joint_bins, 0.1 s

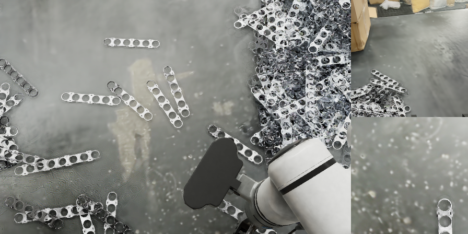R joints 64 97 -148 -117 -118 -88 243, 170 -79 11, 0 0 -100, 72 -70 0, 16. L joints -22 -102 60 92 132 73 -155, 521 320 158, 78 -21 -59, -27 -96 0, 62. Camera 131 54 675, 35 -8 -93, -22 -98 0

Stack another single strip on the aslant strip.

130 127 131 125 131 125 130 30 128 128 128 128 128 128 128 255
